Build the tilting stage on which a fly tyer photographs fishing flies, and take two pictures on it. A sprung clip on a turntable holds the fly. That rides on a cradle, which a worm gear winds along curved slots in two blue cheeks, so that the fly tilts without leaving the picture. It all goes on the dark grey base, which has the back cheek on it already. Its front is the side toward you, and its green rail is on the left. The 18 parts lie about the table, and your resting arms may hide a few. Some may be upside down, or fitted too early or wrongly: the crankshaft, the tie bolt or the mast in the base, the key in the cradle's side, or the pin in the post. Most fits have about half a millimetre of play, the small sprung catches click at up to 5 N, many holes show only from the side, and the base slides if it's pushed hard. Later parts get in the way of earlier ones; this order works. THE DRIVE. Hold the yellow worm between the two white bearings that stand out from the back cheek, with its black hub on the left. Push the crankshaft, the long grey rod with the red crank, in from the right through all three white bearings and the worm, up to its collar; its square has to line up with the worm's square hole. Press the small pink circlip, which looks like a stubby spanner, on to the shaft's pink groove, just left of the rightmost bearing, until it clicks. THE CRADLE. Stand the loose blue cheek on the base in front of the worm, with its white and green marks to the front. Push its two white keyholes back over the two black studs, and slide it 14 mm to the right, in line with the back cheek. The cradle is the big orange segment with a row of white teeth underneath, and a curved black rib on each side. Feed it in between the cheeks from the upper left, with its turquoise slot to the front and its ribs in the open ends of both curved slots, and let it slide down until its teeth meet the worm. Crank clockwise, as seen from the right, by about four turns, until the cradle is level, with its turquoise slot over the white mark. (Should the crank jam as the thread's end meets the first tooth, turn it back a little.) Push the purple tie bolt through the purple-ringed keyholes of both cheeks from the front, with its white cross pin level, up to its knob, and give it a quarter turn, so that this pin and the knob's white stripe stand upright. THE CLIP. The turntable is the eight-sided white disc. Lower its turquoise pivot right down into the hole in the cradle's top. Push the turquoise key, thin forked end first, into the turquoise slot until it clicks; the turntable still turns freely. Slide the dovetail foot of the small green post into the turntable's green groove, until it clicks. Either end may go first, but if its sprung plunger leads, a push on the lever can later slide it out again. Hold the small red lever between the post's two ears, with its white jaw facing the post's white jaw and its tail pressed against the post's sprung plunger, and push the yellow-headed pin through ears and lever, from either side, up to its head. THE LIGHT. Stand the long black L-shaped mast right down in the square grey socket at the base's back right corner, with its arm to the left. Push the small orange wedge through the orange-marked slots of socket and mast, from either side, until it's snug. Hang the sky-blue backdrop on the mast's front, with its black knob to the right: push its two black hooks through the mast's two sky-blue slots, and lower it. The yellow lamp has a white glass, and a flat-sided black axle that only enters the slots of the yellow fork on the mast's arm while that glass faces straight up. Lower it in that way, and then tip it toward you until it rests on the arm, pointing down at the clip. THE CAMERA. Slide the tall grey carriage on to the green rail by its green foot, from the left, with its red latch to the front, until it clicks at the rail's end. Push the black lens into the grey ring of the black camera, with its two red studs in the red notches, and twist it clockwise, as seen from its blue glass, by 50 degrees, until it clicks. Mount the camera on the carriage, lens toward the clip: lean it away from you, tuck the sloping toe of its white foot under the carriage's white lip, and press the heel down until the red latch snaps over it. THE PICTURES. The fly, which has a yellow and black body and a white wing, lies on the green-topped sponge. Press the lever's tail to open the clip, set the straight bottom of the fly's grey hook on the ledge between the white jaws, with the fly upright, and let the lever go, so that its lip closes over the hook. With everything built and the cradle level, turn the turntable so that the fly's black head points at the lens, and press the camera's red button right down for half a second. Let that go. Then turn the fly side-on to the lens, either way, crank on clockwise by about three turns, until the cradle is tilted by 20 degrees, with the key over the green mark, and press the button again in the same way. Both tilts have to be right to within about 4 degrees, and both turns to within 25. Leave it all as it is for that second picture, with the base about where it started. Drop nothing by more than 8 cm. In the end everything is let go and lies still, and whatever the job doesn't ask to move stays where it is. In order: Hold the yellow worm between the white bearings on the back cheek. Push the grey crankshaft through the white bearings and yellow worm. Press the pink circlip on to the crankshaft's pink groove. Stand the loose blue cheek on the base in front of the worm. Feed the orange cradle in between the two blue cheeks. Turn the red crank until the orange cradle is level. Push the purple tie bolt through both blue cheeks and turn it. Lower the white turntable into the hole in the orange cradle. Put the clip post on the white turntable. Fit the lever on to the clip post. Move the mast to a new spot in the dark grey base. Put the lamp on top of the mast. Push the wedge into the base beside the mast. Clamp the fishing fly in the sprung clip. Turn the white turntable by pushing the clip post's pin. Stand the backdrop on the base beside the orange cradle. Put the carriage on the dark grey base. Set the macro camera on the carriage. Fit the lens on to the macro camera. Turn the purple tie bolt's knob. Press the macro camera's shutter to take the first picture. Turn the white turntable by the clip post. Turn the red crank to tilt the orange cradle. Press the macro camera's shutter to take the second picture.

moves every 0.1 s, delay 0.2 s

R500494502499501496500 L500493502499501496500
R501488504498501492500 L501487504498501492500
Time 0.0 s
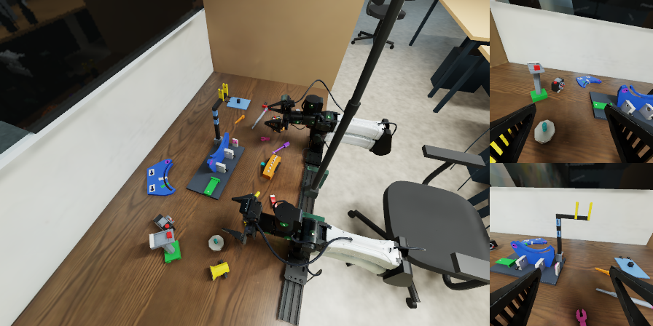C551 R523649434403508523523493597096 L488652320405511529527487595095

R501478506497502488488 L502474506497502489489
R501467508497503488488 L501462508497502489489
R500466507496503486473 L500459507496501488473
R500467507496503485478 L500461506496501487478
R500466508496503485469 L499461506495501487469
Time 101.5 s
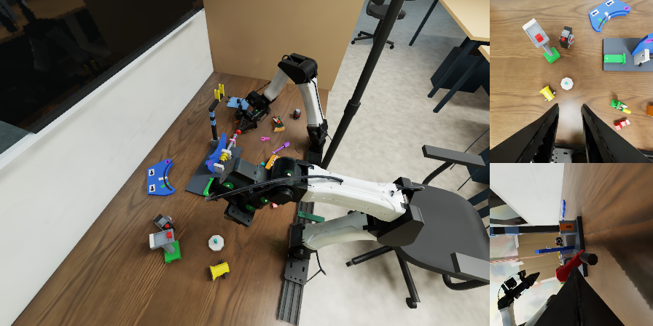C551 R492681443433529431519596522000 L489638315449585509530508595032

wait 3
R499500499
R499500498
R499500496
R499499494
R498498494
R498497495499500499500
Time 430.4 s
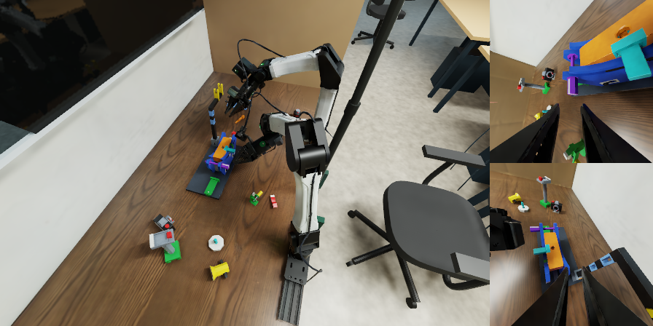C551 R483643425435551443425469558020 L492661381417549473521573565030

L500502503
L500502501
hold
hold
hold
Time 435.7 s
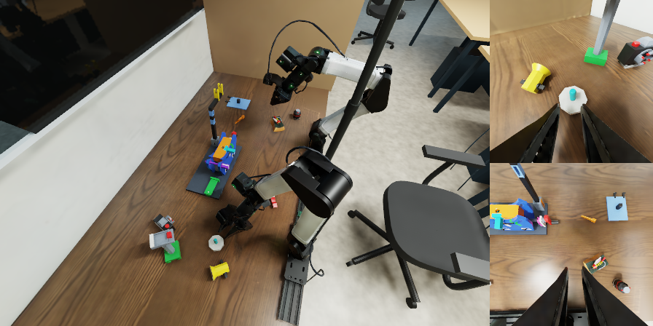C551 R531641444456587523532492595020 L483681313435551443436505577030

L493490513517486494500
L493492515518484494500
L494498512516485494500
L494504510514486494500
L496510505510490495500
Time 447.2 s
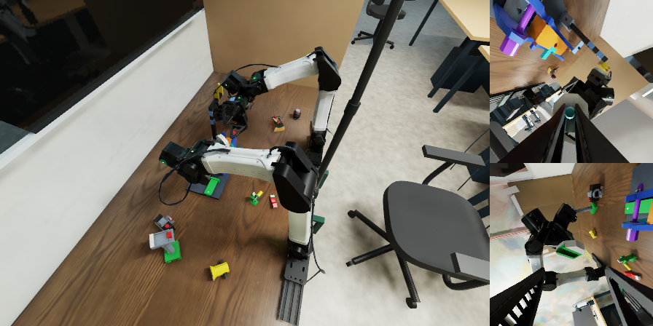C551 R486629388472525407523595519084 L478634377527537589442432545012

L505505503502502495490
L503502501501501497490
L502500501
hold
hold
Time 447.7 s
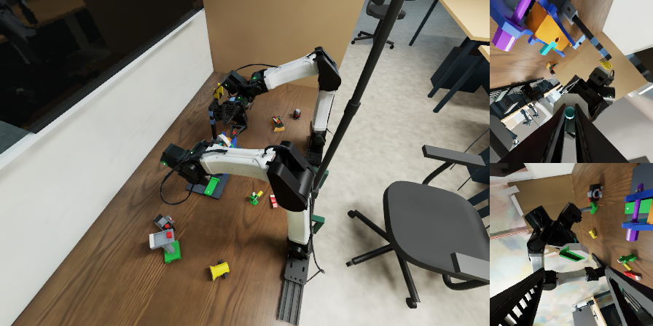C551 R486629388472525407523595519084 L479635378531532589439434545012

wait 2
R498501495
R496502490
R497505486
R497509486500501495500
R498514488500502493500
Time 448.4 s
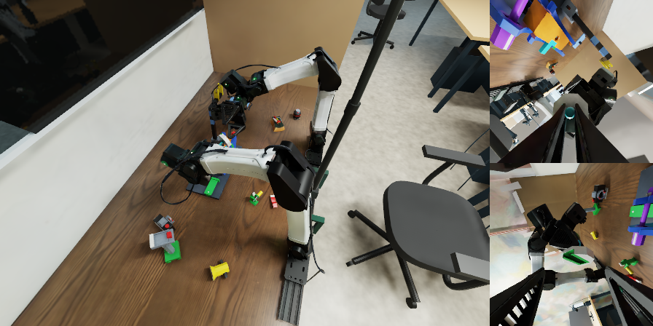C551 R485627385472523407517597519084 L479635378531532589439435545012

R498517490500503492500
R499518492500503492500
R500517492501503492500
R500516490501502494500
R501514491501501495500 L501497500
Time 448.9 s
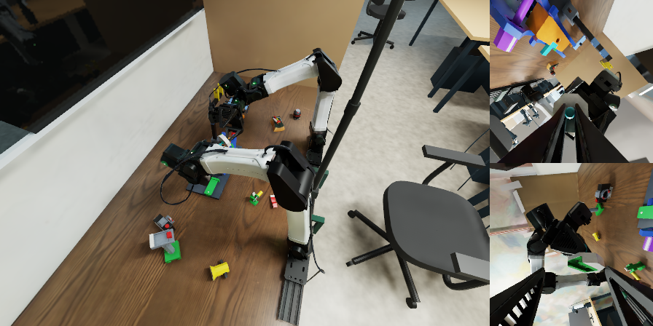C551 R483628382471523407519596519084 L479636378530534589439435545012

R502514489500500495500 L503497501
R502514487500499495500 L504496502503502499490
R503514488500499495500 L504496502502502499490
R504513489501499496500 L505496503503502499490
R505512489501498496500 L505495504503502500490
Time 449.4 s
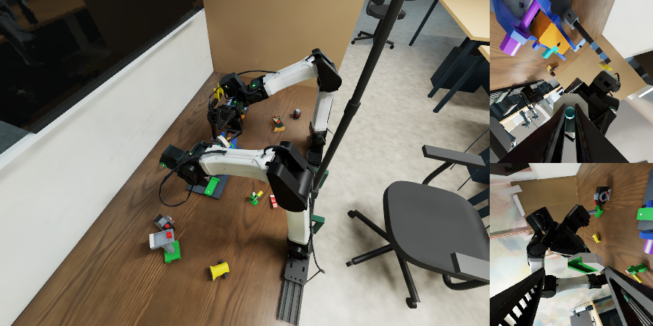C551 R482629381470524408520596518084 L478637377529535589438436545012

R505512489501498497500 L506494503503502500490
R506511489501498497500 L506494503503502499490
R506511489500498497500 L506494503503502499490
R506511489500498497500 L506494503503502499490
R506511489500498497500 L506494503503502499490
R506511489501498496500 L507494503503502499490
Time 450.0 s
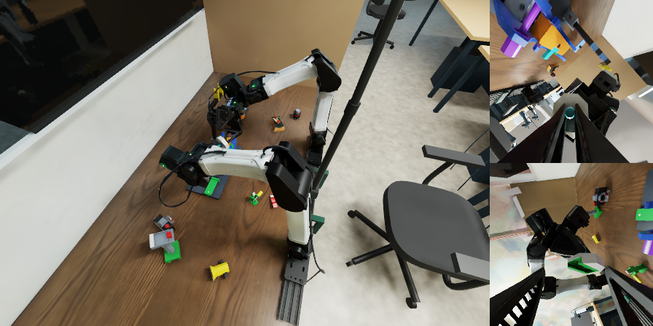C551 R481629381469524408520596518084 L478637377529535589439435545012

R506511489501497496500 L507494503503502499490
R506511489501497497500 L507493503502502499490
R506509489500497498500 L506492504503502500490
R506508490500497498500 L506491504503503500490
R506508490500497498500 L506491504503503500490
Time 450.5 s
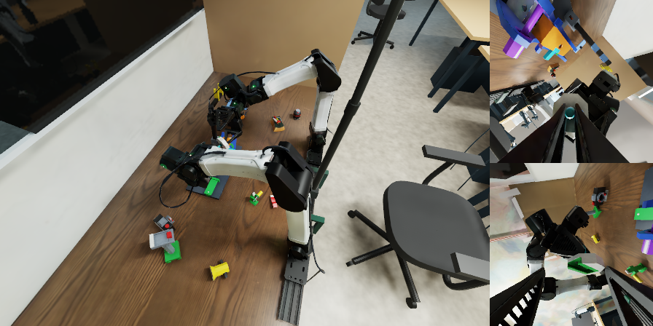C551 R481630381469525408522596518084 L478638377529535589438436545012

R506508490500497498500 L506491504503503500490
R506508491500497498500 L505490505503502500490
R506508491500497498500 L505490505503502500490
R506508491500497498500 L506491504503502500490
R506508491500497498500 L506491504503503500490
R506508491500497498500 L506490504503503500490
R506508491500497498500 L506490505503503500490
R506508491500497498500 L505490505504503501490
R506507491500497498500 L505490505504503501490
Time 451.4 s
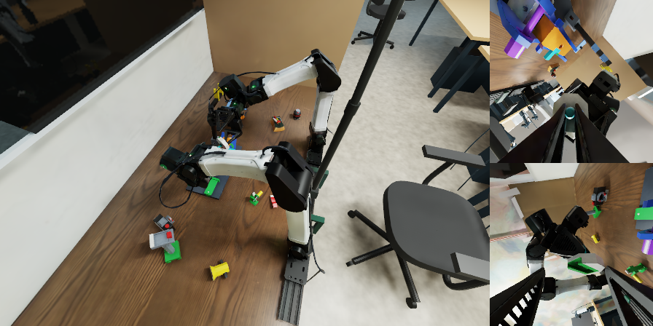C551 R481630380469525408522596519084 L478638377529535589438436545012

R504505496500499499500 L505490505503503500490
R502502501 L506490505503503500490
R503500505500500500500 L505490505504503501490
R503498510 L505490505504503501490
R506498514 L504490505504502501490
R507497516 L503491504503502501490
R508495517500500502500 L492499495498497502490
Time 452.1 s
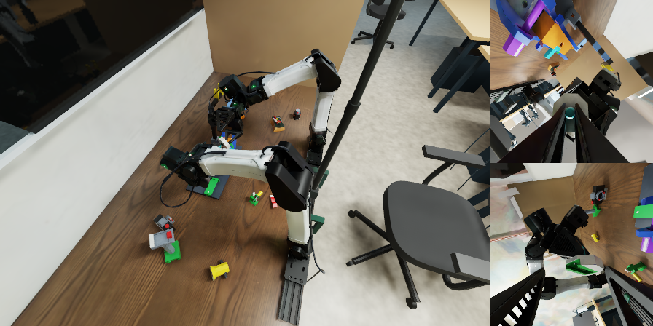C551 R482631380471525408524595519084 L481636380534530589439435545012

R505493517 L489504493496496503490
R505491516500500504500 L490506492496496502490
R506490515500500504500 L492507493496496502490
R506489517500500504500 L494506495496497502490
R506489517500501505500 L497505498497498501490
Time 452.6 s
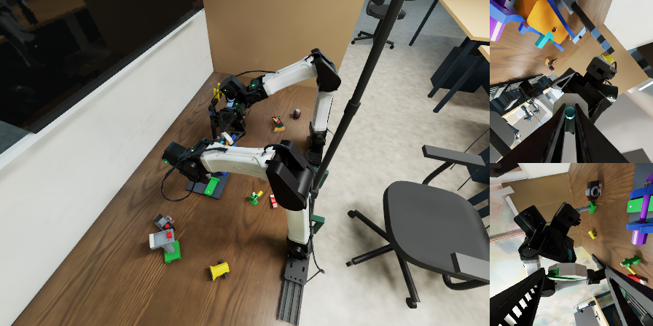C551 R485633382474527407527594520084 L481634379533530589439434545012

R505488517500501506500 L499502499
R504488514499501505500
R503487512499501505500
R503487510499501505500
R502487510500501504500
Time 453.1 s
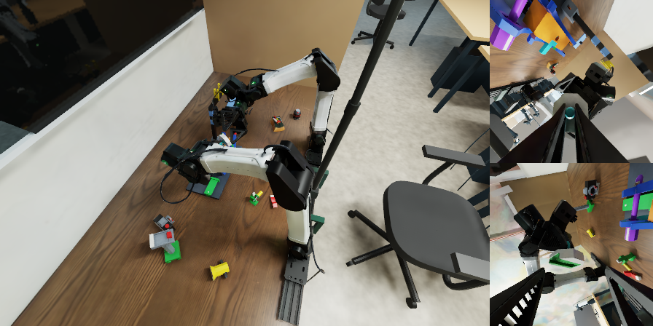C551 R486633385474527407526594520084 L480636379532533589439435545012

R502488510500502504500
R501488511500502505500 L502500499
R501489508499501504500
R502491504499500503500
R502495501 L501498500
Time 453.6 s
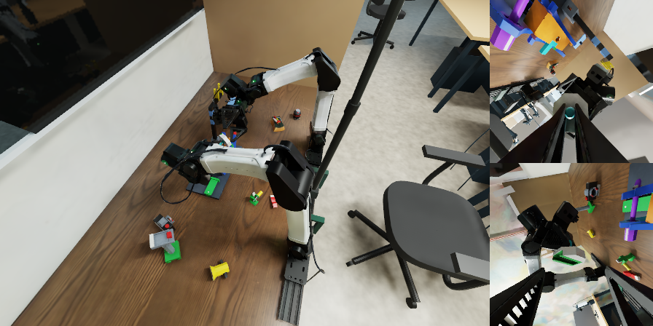C551 R486631387473526407525595519084 L480636379531533589439435545012

R501497501 L501498500
hold
hold
hold
hold
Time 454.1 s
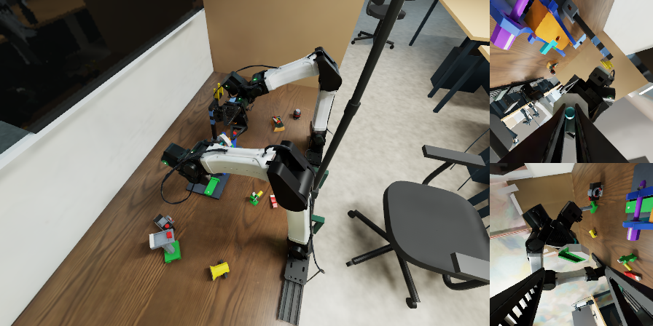C551 R487630387473525407523596519084 L480635379531533589439435545012

R498501494
R496502488
R495505484
R497511481499501494500
R499515482499501492500
R500518485500502490500
R500518486500502491500
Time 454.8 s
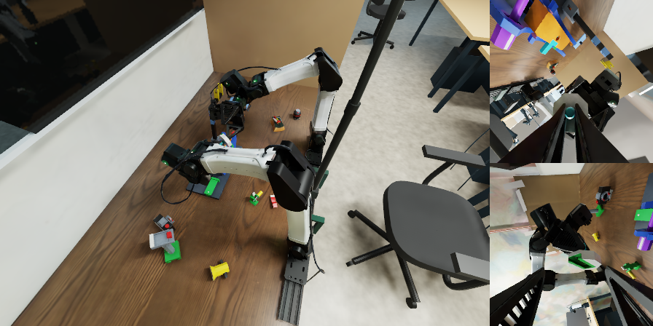C551 R484627384471522407515597518084 L480636379531533589439435545012

R499517487501502492500
R499518486501502492500
R499518485501501493500
R499518487500501493500
R500518491500501493500
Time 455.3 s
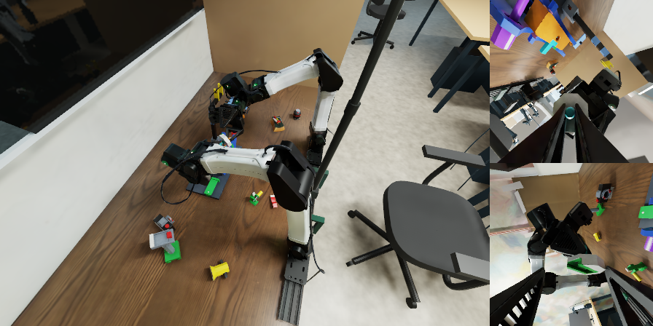C551 R483628381471522407517597518084 L480635378531532589439435545012

R500518492500501492500
R501518492501500493500
R501518492501500493500
R500517493501500494500
R500517496501501494500
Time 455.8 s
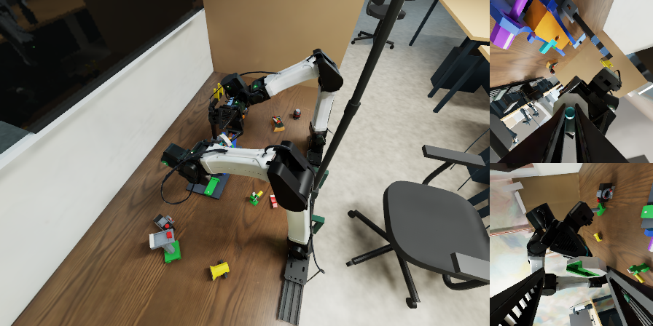C551 R483628379471522407517597517084 L480635378531532589439435545012

R499515498501501495500
R498511500500501496500
R499506500
hold
hold
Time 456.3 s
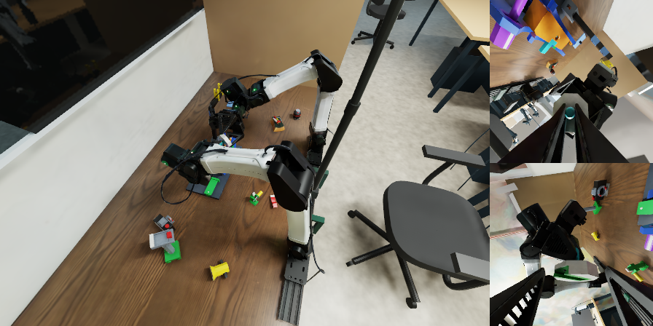C551 R483632378472524407523596518084 L480635378531532589439435545012

hold
hold
hold
hold
R500499500500500500460
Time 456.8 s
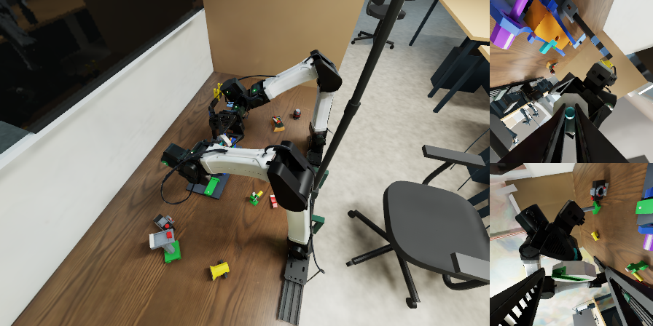C551 R483632378472524407523596518084 L480635378531532589439435545012

R500499500500500500460
R500499500500500500477
R500500500500500500489
R500500500500500500489
R500500500500500500489
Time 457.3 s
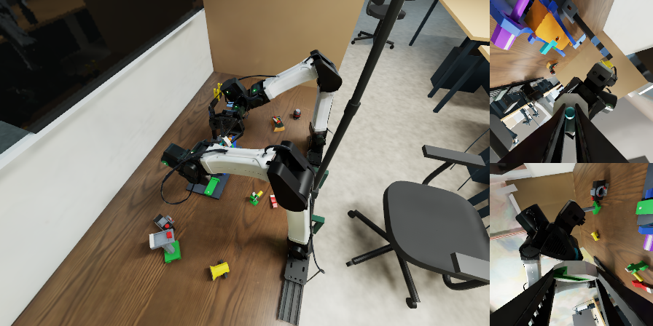C551 R483632378472524407523596518052 L480635378531533589439435545012

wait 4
L500500500500500500514
L500500500500500500513
L500500500500500500510
hold
hold
hold
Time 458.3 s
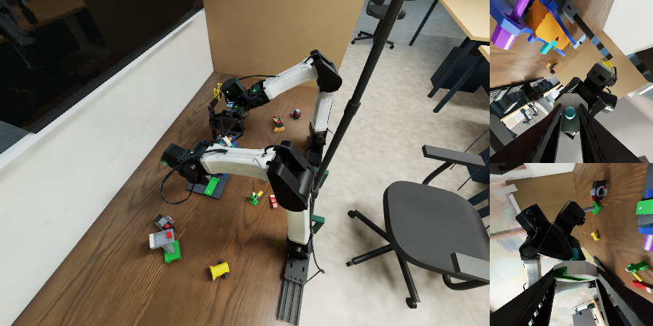C551 R483632378472524407523596518052 L480635378531533589439435545023

L498498495
L496497490
L493494485
L487493483502499504500
L486497485502499504500
L488500489502500503500
L489500492502500503500
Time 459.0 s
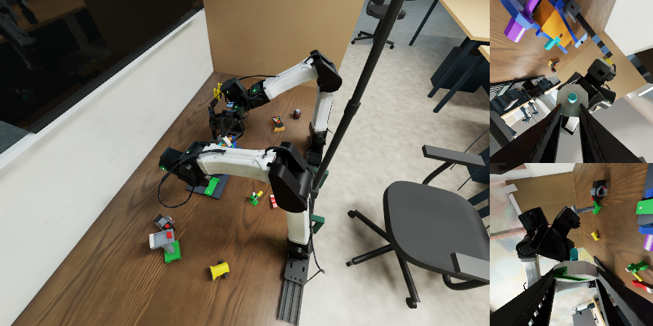C551 R483632378472524407523596518052 L480633373531533589438437546023

L489500492502500503500
L490500492
L489500491
L489500491
L490501494
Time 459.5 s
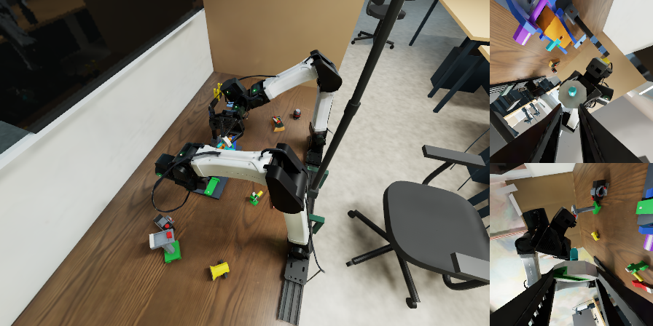C551 R483632378472524407523596518052 L479631370531534589439436546023

L491502497
L492503499
L493503499
L493503499
L493503499
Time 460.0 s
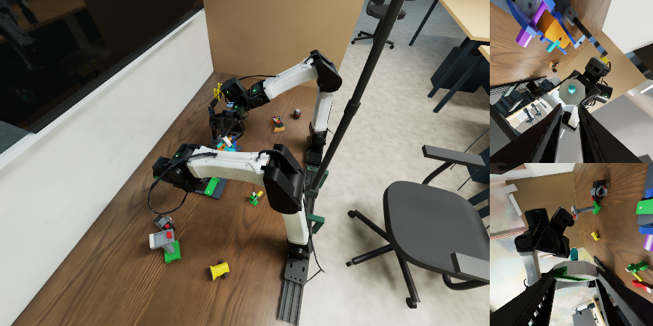C551 R483632378472524407523596518052 L478631369531534589441434546023

L494503498
L497501499
hold
hold
hold
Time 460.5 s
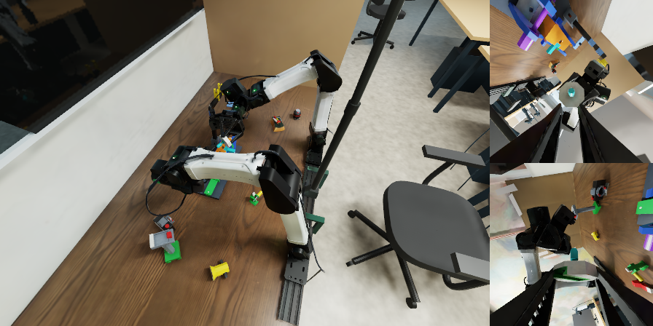C551 R483632378472524407523596518052 L476632368531533589439434545023

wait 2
R499501505501503496490 L510496501496500499500
R498503509501506493490 L521493502492500499500
R495501513502510488490 L532485501485502503500
R494499514502512485490 L540476499480503507500
R492494516503514484490 L539474499478505512500
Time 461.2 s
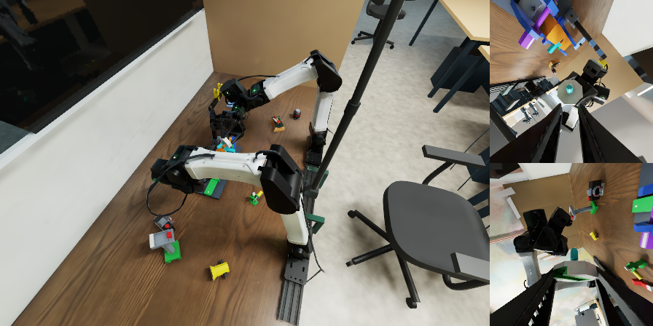C551 R484635379471527408531593518052 L479631368531537588438437548023

R489487518503516485490 L532476497477504517500
R487482518504516486490 L527482497477504519500
R488482518504516486490 L524486496478503520500
R488482518504516487490 L521489496479502521500
R488484518504516486490 L519491495479501522500
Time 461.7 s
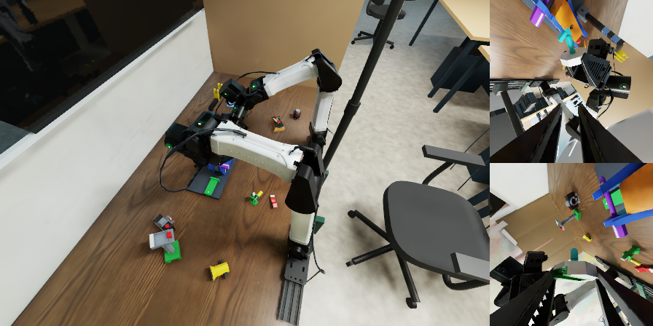C551 R482639383467541415561578514052 L491619370529561574454442567023

R488486518504516485490 L517492494480500523506
R487488519504517484490 L515494494482499525506
R487494520504517483490 L513496493483498526500
R487499521504517482490 L509497495485497527500
R487501521505516482490 L506501495486496527500
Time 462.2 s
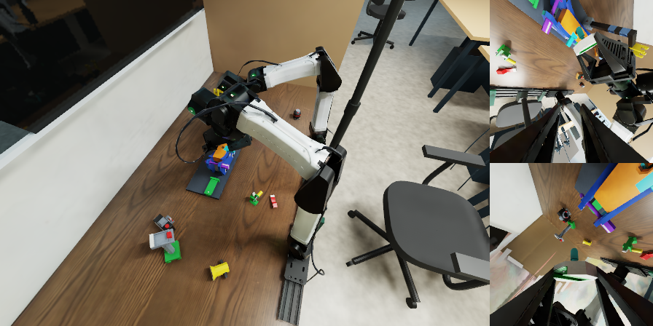C551 R480637387465554424580560506052 L499616371513581557474447581029

R488500521505516482490 L504505494486496527500
R488501521505516482490 L503511493486495527500
R489502522506516482490 L501513493488494528500
R490505522506516482490 L499515493489493529505
R490507522507516483490 L497516493490493529505
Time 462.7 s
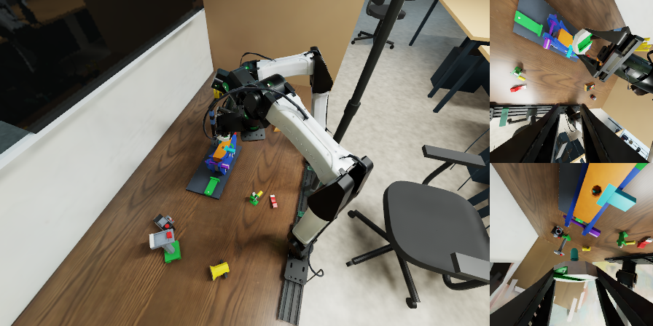C551 R478641393472569433594533494052 L505617375488587548494451587029

R491511522507515483490 L494518493491492530500
R492515521507515482490 L492520494492492530500
R493518518507514484490 L491521494493491530500
R494519516507512486490 L489522494494491531500
R495516513506510490490 L488524495495491531505
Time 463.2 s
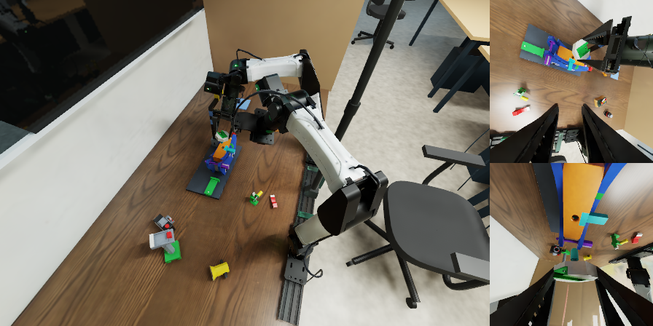C551 R477649398482580443598509480052 L507625379459581542509457590033

R496514510504508492490 L487525496495491531505
R496511507503505496490 L487527497495491532500
R496511505502504498490 L487529498494491532500
R498507505501502499490 L487532499493491531500
R500506504 L487536501491491530500
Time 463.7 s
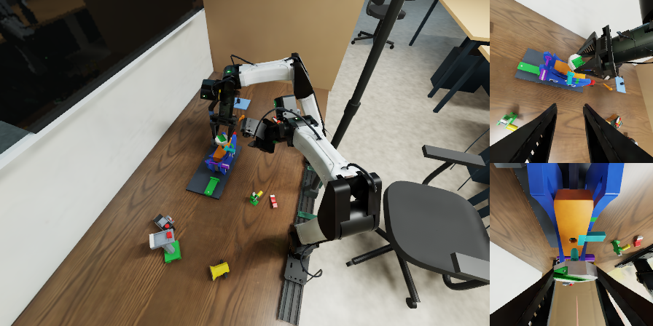C551 R476656401486585448596499473052 L506637385433561541519461590037

R501504504 L489529495490492524500
R501503503 L491529495488492523500
R500502503 L492527501491493523500
R500502503 L495529501489494521500
R500502503 L495533498484494520500
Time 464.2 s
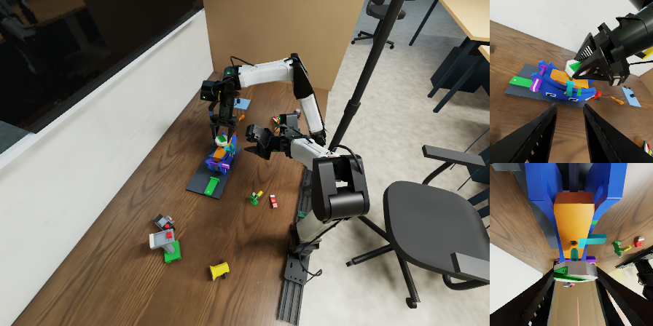C551 R476657401486585449596499473052 L502649392416540537524467591037

R500502503 L495527499485495520500
R500502502 L496527498484495518500
R500501502 L499520491484495514500
R500501502 L496514491484497511500
L494509492487498510500
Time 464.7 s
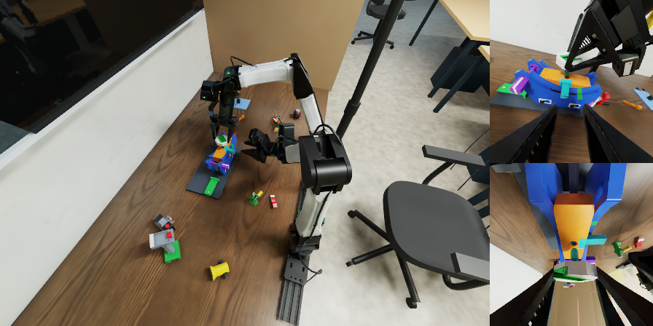C551 R476657401487585449596499472052 L500662398409528531527483595037

L493511493486499509500
L495511491487498507500
L492508489489497506500
L490505489493496505500
L489504490495496504500
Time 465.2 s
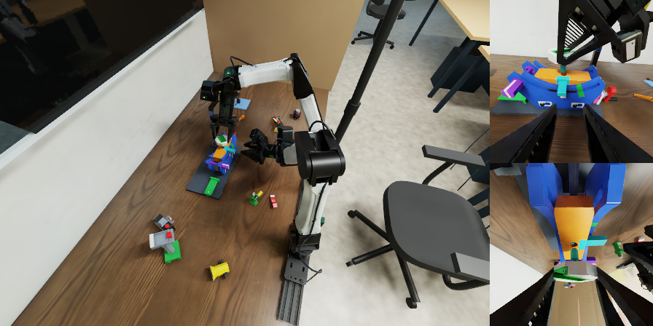C551 R476657402486585449596498472052 L500665400408525532532496595037

L489504491496496503500
L490504492496497502500
L492503493497497502500
L495501494498498502500
L497500495499498502500
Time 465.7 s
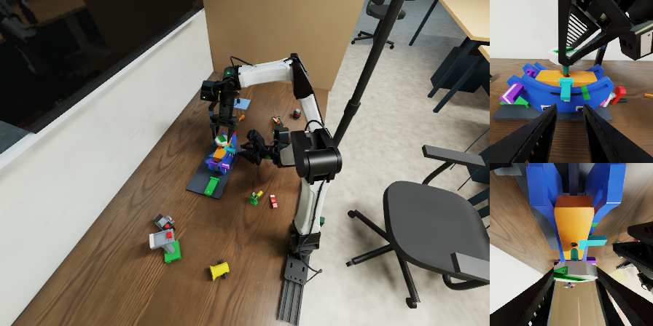C551 R476657402486585449596498472052 L496666399408524529530500595037

L498499494499497502500
L498500494500497502500
L498499494500497502500
L498500493499497502500
L498500493499497502500
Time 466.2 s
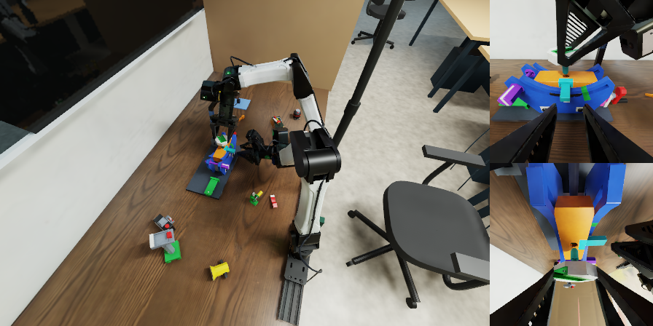C551 R476657402486585449596498472052 L496666400408524530531500595037

L498501494
L499502495
L500503496
L500502498
hold
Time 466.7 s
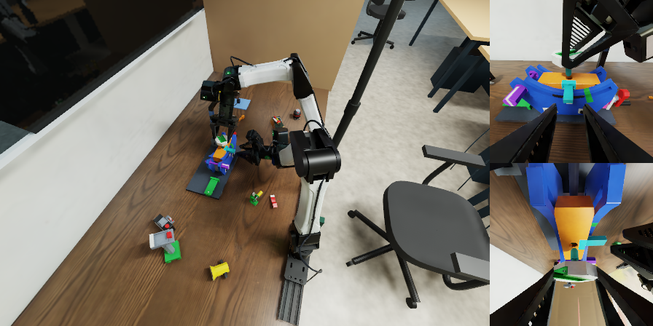C551 R476657402486585449596498472052 L495666398406522528528501596037

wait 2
L495502501
L491503501500500499500
L490504502
L492503505501501498500
L494502508
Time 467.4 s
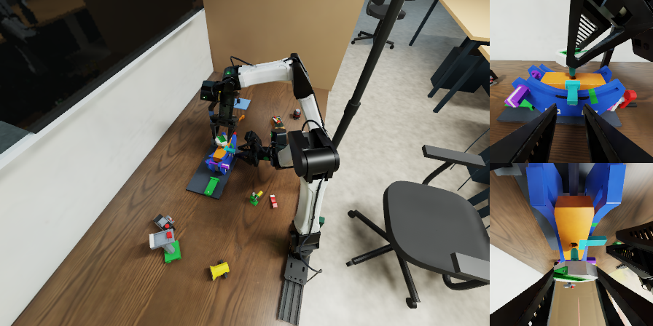C551 R476657402486585449596498472052 L493667397406522525526502597037

L494500510502502498500
L494498511502502499500
L493496513503502499500
L495495513503503499500
L497493512503503500500
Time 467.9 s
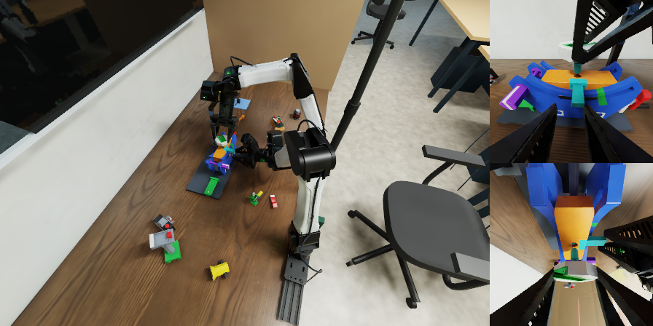C551 R476657402486585449596498472052 L490669396406524524525503597037

L499492511503503500500
L500494511503502500500
L500494510503502499500
L500494510503502499500
L500494508503502499494
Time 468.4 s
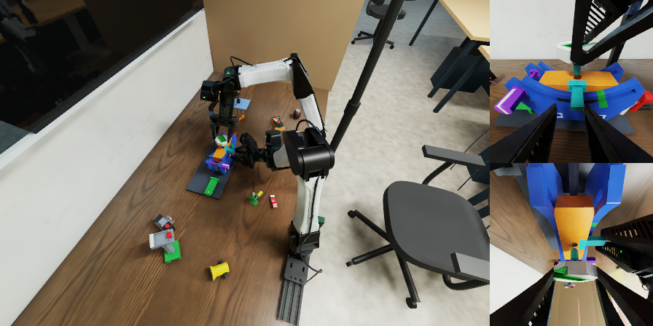C551 R476657402486585449596498472052 L489669397406524525526503597037

L500496505502501500494
L500498502501501500488
L500498501501500500491
L500498501501500500495
hold
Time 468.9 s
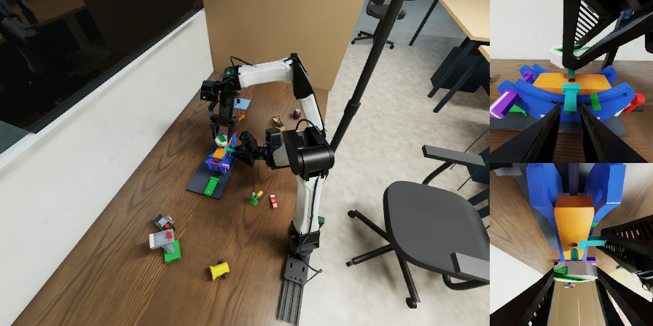C551 R476657402486585449596498472052 L489668399407524527528501596024

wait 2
L500499500500500500494
L500499500500500500494
L500499500501500500489
L500499500500500500490
L500499499500500500491
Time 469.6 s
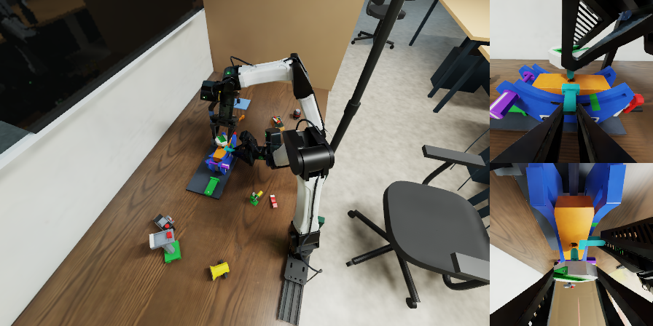C551 R476657402486585449596498472052 L489668400407524527528501596016

L500499500500500500494
L500499500500500500495
L500499500500500500504
hold
hold
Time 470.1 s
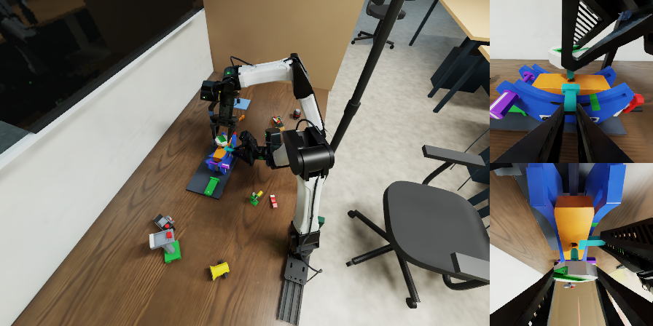C551 R476657402486585449596498472052 L489668400407524527528501596016

hold
L501499500
L503499500
L504499499
L505499499
L506499498
L507499498
L508499497
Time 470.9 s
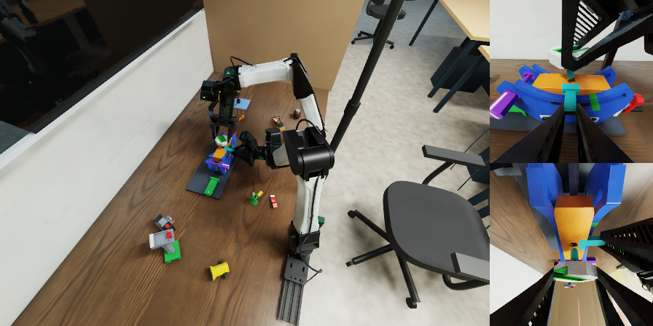C551 R476657402486585449596498472052 L489668400407524527528501596016

L509500496
L511500495
L513500494
L514500494
L515500493
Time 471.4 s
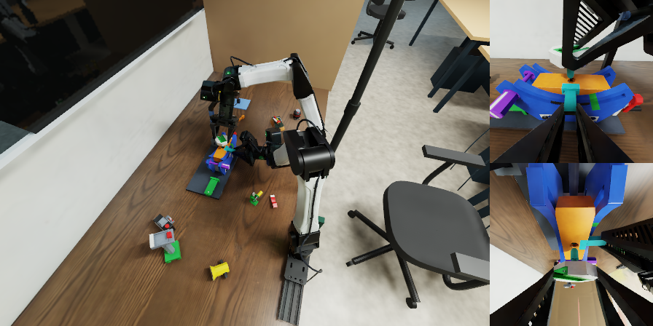C551 R476657402486585449596498472052 L490668399407524526527500596016

L513500494
L511500494
L509500495
L509500495
L508500495
